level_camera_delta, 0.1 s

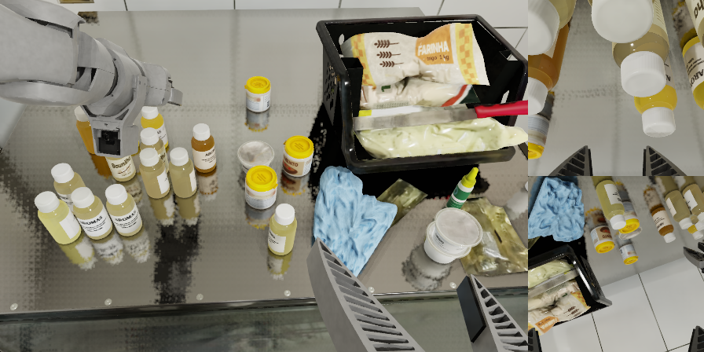R 108 252 125, -8 39 92, -95 -30 5, 119. L -163 415 538, 9 68 73, -99 0 12, 41. Camera 547, 3 75 66, 100 -4 0

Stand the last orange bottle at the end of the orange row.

L565500461501523500501
